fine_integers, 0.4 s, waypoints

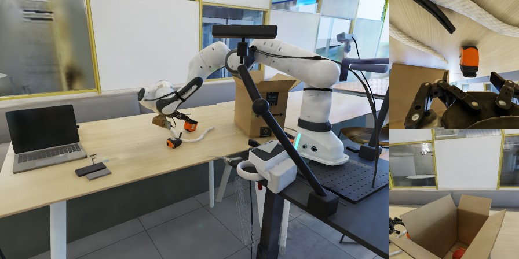R 627 280 86, 19 -81 -55, 97 23 0, 84. Camera -585 926 496, 81 -48 -33, -51 -86 0
62666,28000,8622,13996,17756,-7536,8420

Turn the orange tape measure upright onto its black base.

63213,27654,7565,13932,17819,-7505,8389
